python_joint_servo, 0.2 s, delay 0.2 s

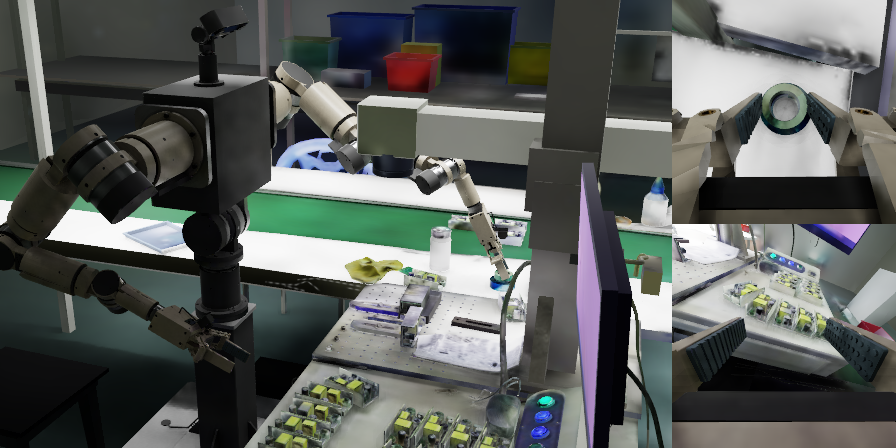R joints 47 -94 80 117 -56 -11 -151, 286 -453 77, 93 -1 -38, 10 -95 29, 76. L joints -145 -107 134 -27 -7 62 -51, 673 288 23, 44 8 -89, 18 -98 0, 46. Camera 898 -1615 833, -32 88 -34, 94 34 0
right.servo_j([0.815, -1.646, 1.393, 2.050, -0.974, -0.185, -2.628])
right.gripper.move(0.076)
left.servo_j([-2.537, -1.862, 2.343, -0.463, -0.123, 1.077, -0.898])
left.gripper.move(0.046)

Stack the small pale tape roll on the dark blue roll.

left.servo_j([-2.544, -1.854, 2.413, -0.435, -0.182, 1.045, -0.917])
left.gripper.move(0.000)
